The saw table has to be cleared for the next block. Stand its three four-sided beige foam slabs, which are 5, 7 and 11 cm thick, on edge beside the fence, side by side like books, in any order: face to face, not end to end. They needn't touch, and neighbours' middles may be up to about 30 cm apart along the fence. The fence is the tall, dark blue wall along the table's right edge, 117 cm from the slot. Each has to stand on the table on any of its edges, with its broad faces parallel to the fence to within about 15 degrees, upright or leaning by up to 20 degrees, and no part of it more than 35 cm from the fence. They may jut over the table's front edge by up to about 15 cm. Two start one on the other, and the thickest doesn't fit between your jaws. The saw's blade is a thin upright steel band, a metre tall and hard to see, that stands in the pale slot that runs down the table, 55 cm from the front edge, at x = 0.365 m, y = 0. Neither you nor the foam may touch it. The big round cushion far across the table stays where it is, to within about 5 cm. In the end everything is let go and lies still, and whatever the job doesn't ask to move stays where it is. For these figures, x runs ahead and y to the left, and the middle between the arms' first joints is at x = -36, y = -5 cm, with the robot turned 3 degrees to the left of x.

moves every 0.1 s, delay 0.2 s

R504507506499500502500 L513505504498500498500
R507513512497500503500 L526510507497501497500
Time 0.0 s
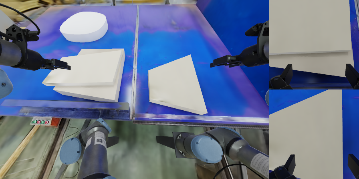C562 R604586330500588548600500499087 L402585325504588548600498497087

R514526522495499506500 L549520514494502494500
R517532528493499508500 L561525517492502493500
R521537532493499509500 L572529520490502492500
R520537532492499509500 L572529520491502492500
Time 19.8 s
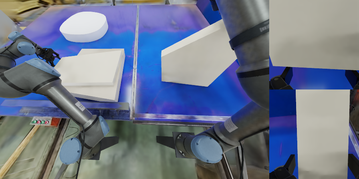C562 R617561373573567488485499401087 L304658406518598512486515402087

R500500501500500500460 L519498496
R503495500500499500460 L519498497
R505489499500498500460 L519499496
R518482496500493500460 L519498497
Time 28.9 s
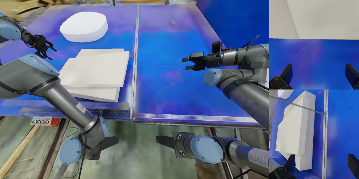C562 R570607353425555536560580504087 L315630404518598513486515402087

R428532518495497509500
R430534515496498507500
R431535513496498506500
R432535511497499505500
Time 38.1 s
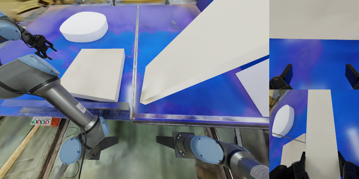C562 R609526338460562567577563488051 L315630404518598513486515402087

R584511489497497478490
R585511489497497478490
R584512489497497478490
R584512489497497478490
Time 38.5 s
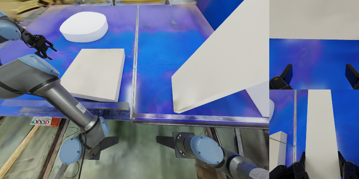C562 R639528335474573564591541490051 L315630404518598513486515402087

R583512490497497480490
R584511490497498481490
R582511492498498486490
R581512493498498489490
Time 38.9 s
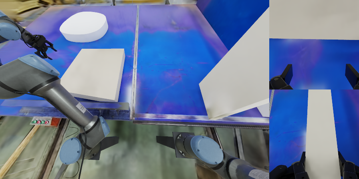C562 R669531331492579561599515493051 L315630404518598513486515402087

R578512496499498494490
R577512498499498496490
R576512499
R576512499
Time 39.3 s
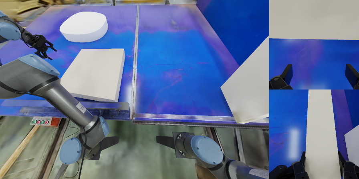C562 R698535329502580559600502495051 L315630404518598513486515402087

R576512499500499500490
R576512499
R560510499500498499490
R544509500
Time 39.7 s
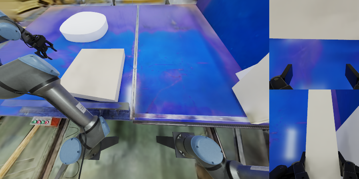C562 R725538329502580559600500496051 L315630404518598513486515402087

R520506500
R510504500
R500503500
hold
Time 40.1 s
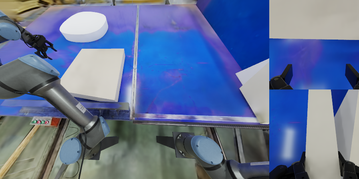C562 R739540329502580560600499498051 L315630404518598513486515402087

hold
hold
hold
R506503498500500501490
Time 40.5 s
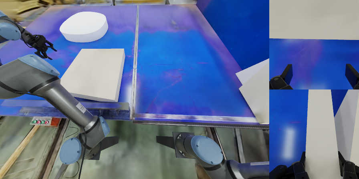C562 R739540329502580559600500498051 L315630404518598513486515402087

R511506497500500502490
R512510497500500503490
R508512500
R504509500
R503507500
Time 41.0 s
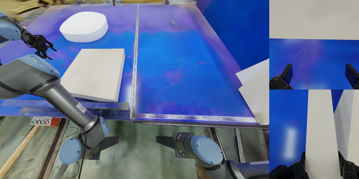C562 R742542328500580560600502498051 L315630404518598513486515402087

hold
hold
hold
hold
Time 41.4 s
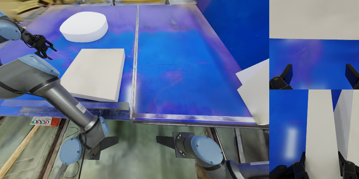C562 R743545328499580559600503498051 L315630404518598513486515402087

R499499500500500501537
R499499500500500501537
R500500500500500501537
R501503501500500500530
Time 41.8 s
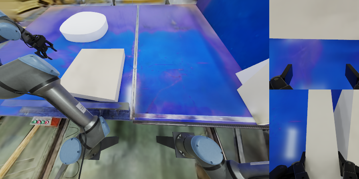C562 R742544328499580560600503498054 L315630404518598513486515402087

R501502500500500500519
R500501500500500500507
hold
hold
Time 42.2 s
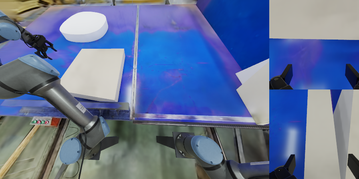C562 R742544328499580560600503498087 L315630404518598513486515402087

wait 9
R499496496503500500500 L501499501
R498491491507500500500
R496482481513500499500
R495475474517500499500
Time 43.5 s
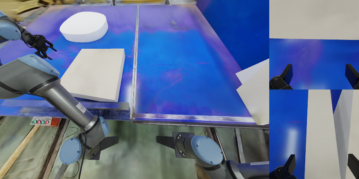C562 R742544328499579561600503498087 L315629404518598513486515402087

R485476472515500499500
R476478475512500499500
R456486486505500499500
R444491494
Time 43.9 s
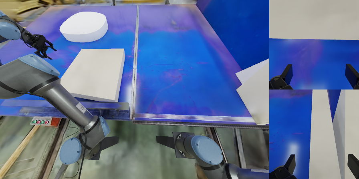C562 R740537320499567574600504498087 L315629404518598513486515402087

R432498502498499499500
R431500504498498499500
R428508509497494497489
R426514512497490496489
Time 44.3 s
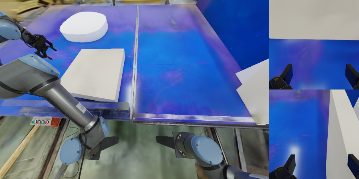C562 R720535317499565576600503499087 L315629404518598513486515402087

R424521515496486494477
R424523515496485494488
R423524516496485494477
R423524516496485494487
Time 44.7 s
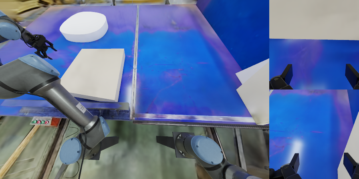C562 R694541321493569572599498512070 L315629404518598513486515402087

R423524517496484494477
R424525517496484494487
R424525516496484494477
R423524516496485494487
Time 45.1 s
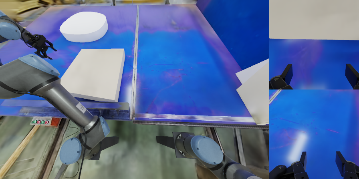C562 R666550327484573566595492531047 L315629404518598513486515402087

R423524516496484494476
R424525516497484494486
R424525515497484494477
R424525515497485494488
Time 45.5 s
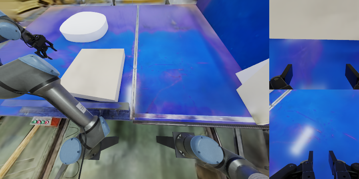C562 R639560333477578559586488549023 L315629404518598513486515402087

R425526518497486494483
R427527520498486495494
R428529523499487496495
R429530523500488497500
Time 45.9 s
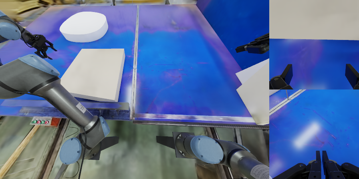C562 R611569338473582551574484565003 L315629404518598513486515402087

R429531525500489497500
R429531525500489497500
R429531526500489497500
R430531525500489497500
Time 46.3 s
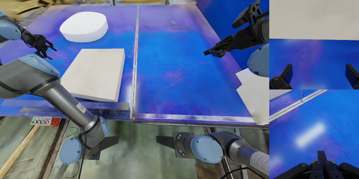C562 R585580347469583546563481576000 L315629404518598513486515402087

R430531525500489497500
R430532525500489496500
R429532525500489497500
R429532525500489497500
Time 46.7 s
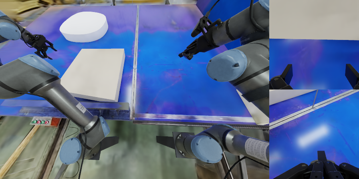C562 R560592356466584542551479584000 L315629404518598513486515402087

R429531526500489497500
R430530526501489497500
R430530526501489497500 L502506504501501498491
R430530526501489497500 L504511508501501497491
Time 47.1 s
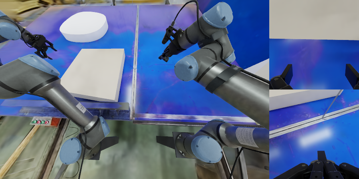C562 R534604364464586537538477590000 L315629404518598513486515402087

R429530526500489497500 L507521515503502495473
R429530526500489497500 L509526519503502494481
R429530526500489497500 L511531522504502493465
R428530526501489497500 L511532522504502492478
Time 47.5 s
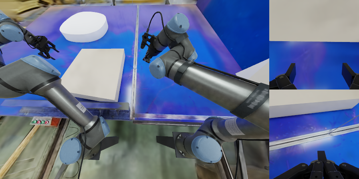C562 R509615373463587532524476594000 L317634408522596515485518403071

R430531527501489497500 L511531522504502493465
R432531526501490497500 L511532522504502492479
R446534529500492498500 L511531523504502493464
R458538531500495499500 L511531523504502492478
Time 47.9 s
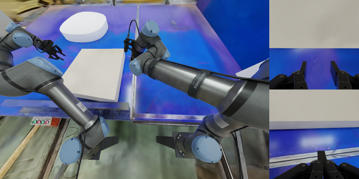C562 R483626382462588528510474596000 L321645416532593519484524404036

R474542535 L508524518503502495475
R480543536 L506517513502501496489
R485544537 L503508506501501498493
R485544537 L501504503
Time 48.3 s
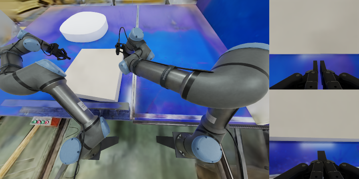C562 R469641393462589525504474597000 L324655423539589522485530406004

R488534529
R491525521
R496510510
R498504505
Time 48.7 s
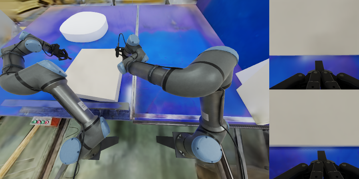C562 R464655404462589525504474597000 L325657424541588522484531406000

hold
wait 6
R504504499 L501505500
R507508499 L501510500
R506521499 L502522499
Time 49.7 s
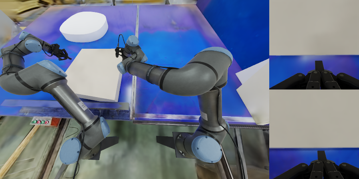C562 R463657406462589525504474597000 L325657424541588522484531406000

R502530500 L502530500
R499538499 L503536499
R499538499 L502535500
R498529499 L504526499
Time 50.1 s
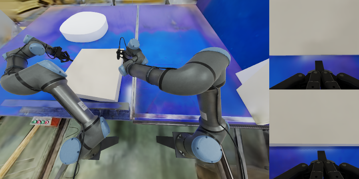C562 R464664406461589526504474596000 L325665424541589522484531406000

R497522499 L505518500
R496512499 L507509499
R495508499 L507503500
R495504500 L507500499
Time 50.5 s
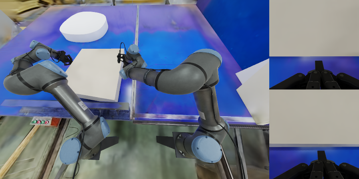C562 R463673406461589526504474596000 L325674424541589522484531406000

R494503500 L507496500
R495502500 L507497500
R495502500 L506497500
R497501500 L505496501
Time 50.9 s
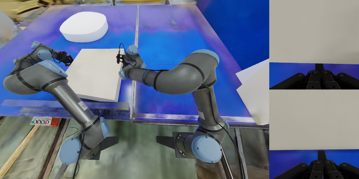C562 R462674406461589526504474596000 L327675423541589522485531406000

R497500500 L505495501
R500500500 L500500500
R500500500 L500500500
R501505498 L502505500
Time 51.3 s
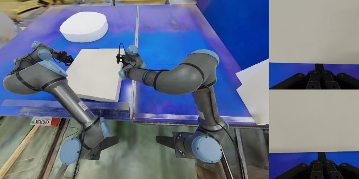C562 R462674406462589525504474597000 L328675423541589522485531406000

R501505498 L502504500
R501504500 L502503500
R501504499 L502501500
R501503499 L502501500
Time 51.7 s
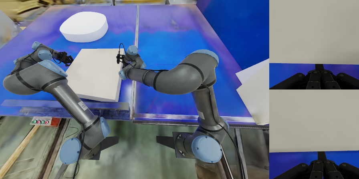C562 R462674406461589526504474596000 L327676423541589522484531406000

R501503499 L502501500
R500503499 L502501500
R500502500 L503501500
R499502500 L503501500
L503501500
R498499500 L504500500
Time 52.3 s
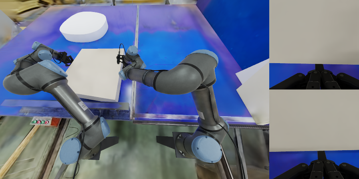C562 R462675406462589525504474597000 L327676423541589523484531406000

R498498500 L504499500
R498494500501500499500 L504496500
R499492500502500499500 L504493500501500500500
R499486500504500499500 L504488500502500499500
R497482500505500500500 L502483501503500500500
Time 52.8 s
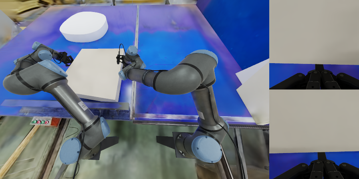C562 R462675406462589526504474596000 L328676423541589522485531406000

R496479500505500500500 L501481501503500499500
R496480500505500500500 L501481501
R496482499504499501500 L501484501503500499500
R496485499504499501500 L501487501
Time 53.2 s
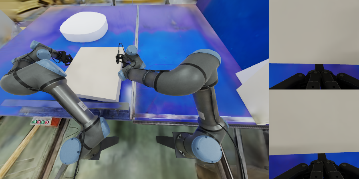C562 R462671406464588530504469595000 L328672423541588525485533407000

R496490499 L501491501
R496492499 L501494501
R496494499 L501495501
R496494499 L501495501
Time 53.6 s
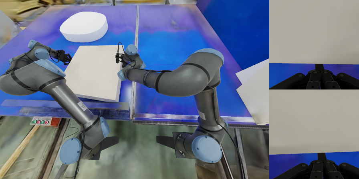C562 R462668406464587533504466594000 L328669423542587526485535407000

R496495499 L501495501
R496495499 L501495501
R496495499 L501495501
R496495499 L501495501
R496495499 L501495501
R496495499 L501495501
R496495499 L501495501
R496495499 L501495501
R496495499 L501495501
R496494499 L502495501
R495494499 L502494501
R495492500 L503493501
R494491499502500500500 L503492500
R495488499 L503490501502500500500
R495486499503500500500 L504489501
R495483499504499501500 L504485501503501499500
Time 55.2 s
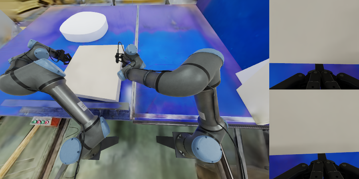C562 R462667407465587534504466594000 L328668423541587527485535408000

R495480498505499500500 L504482501503501499500
R495477498506499501500 L504479500504501499500
R495477498506499500500 L505479501503500499500
R496477497506499500500 L505480500503500499500
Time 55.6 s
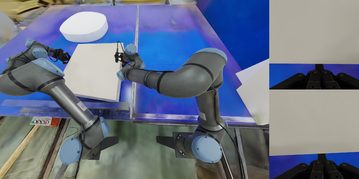C562 R462663407465586537504461592000 L328664423542586529485538409000

R496477497506499500500 L505480501503500499500
R496477497506499501500 L505479500504500499500
R495477497506499501500 L504480500504500499500
R496477497506499500500 L505480499504500499500
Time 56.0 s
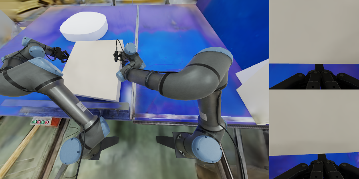C562 R463657406466584543503455589000 L329659423542585532485541410000

R496477496506499500500 L505480500503500499500
R496477496506499500500 L505480500503501499500
R496478496506499500500 L505480500503501499500
R496478496506499500500 L505479499504501499500
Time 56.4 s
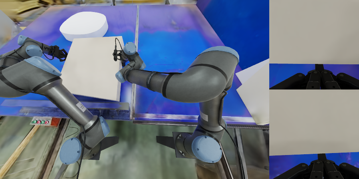C562 R463651406467581548503449586000 L329653423543583535486545412000

R496478496506499500500 L505479499504500499500
R496478496506499500500 L505480499504500499500
R496478496506499500500 L505480500504500499500
R496478495506499500500 L505480499504500499500
